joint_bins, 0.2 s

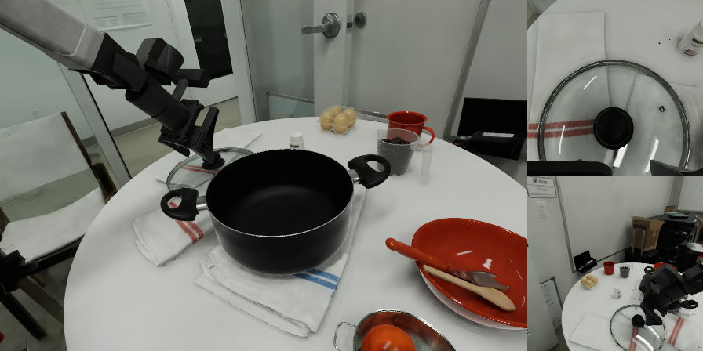R joints 16 147 102 -7 0 0, 548 155 85, 59 16 -79, 26 -96 0, 74. Camera 332 -357 356, 52 66 -54, 73 -67 -11

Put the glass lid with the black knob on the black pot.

128 128 128 128 128 128 255
